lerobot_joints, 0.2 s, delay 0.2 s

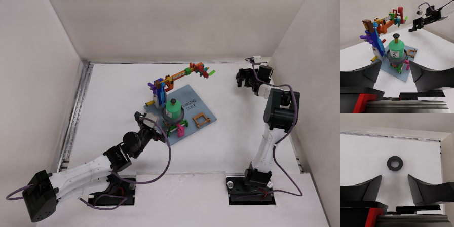R joints -12 126 82 13 -15 -9, 576 -387 46, 86 9 -50, 10 -99 0, 81. L joints -54 46 18 25 -21 0, 233 88 196, 84 -54 -5, -54 -84 -1, 91. Camera -169 41 950, 50 1 -87, -1 -100 -1
{"right_j1.pos": -12.2, "right_j2.pos": 125.8, "right_j3.pos": 81.9, "right_j4.pos": 13.1, "right_j5.pos": -15.1, "right_j6.pos": -9.3, "right_grip.pos": 85, "left_j1.pos": -54.0, "left_j2.pos": 46.0, "left_j3.pos": 17.6, "left_j4.pos": 25.5, "left_j5.pos": -21.0, "left_j6.pos": -0.4, "left_grip.pos": 97}

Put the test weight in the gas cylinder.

{"right_j1.pos": -11.8, "right_j2.pos": 129.1, "right_j3.pos": 85.8, "right_j4.pos": 12.0, "right_j5.pos": -15.0, "right_j6.pos": -8.6, "right_grip.pos": 86, "left_j1.pos": -54.0, "left_j2.pos": 46.0, "left_j3.pos": 17.6, "left_j4.pos": 25.5, "left_j5.pos": -21.0, "left_j6.pos": -0.4, "left_grip.pos": 98}
